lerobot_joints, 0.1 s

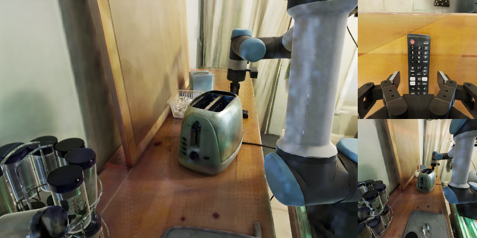R joints -249 -79 110 -121 -88 107, 320 -433 61, 4 0 -100, -8 100 0, 63. Camera 267 509 437, 27 -86 -44, -96 -29 -3
{"j1.pos": -249.0, "j2.pos": -78.9, "j3.pos": 110.0, "j4.pos": -121.5, "j5.pos": -87.8, "j6.pos": 106.6, "grip.pos": 74}

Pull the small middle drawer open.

{"j1.pos": -262.7, "j2.pos": -85.2, "j3.pos": 118.0, "j4.pos": -123.4, "j5.pos": -78.1, "j6.pos": 92.9, "grip.pos": 74}
